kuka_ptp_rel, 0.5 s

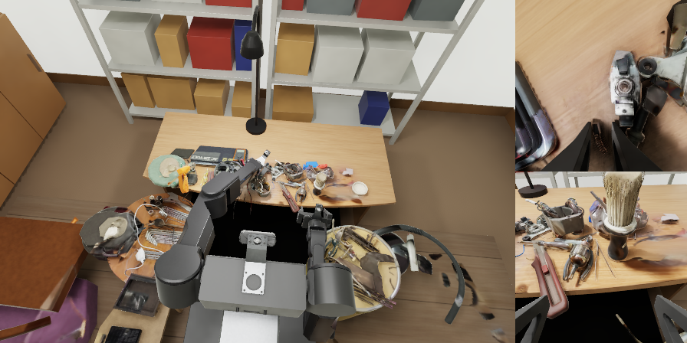R joints 5 4 -2 -105 -6 -1 32, 436 -230 78, 92 0 -39, -1 -100 -3, 99. L joints 63 3 -87 22 62 2 -40, 667 43 18, 48 -6 -87, -49 -85 -21, 19. Camera -190 -6 1283, 56 3 -83, 9 -100 2

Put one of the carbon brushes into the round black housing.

L: PTP_REL {A1 -0.23, A2 1.16, A3 -0.01, A4 -2.85, A5 0.12, A6 -1.59, A7 0.96}
L: GRIP(4.4)
